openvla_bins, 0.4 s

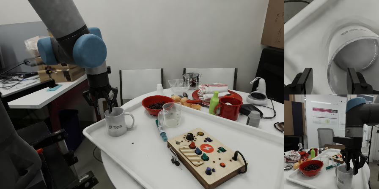R -153 60 623, 7 92 39, 99 -12 11, 34. Camera 406, -8 -92 -39

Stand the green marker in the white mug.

128 126 127 128 128 127 138
